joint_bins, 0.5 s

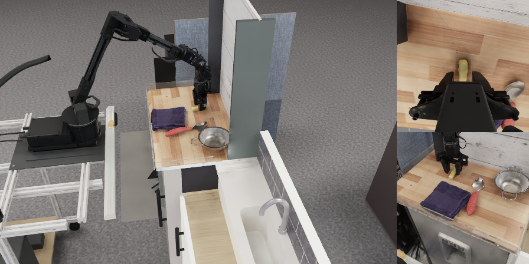R joints 16 30 5 2 52 4, 358 101 22, 0 0 -100, 18 -98 0, 27. Camera 187 -945 770, 12 76 -63, 99 -16 0

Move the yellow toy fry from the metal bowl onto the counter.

128 127 127 129 131 129 137
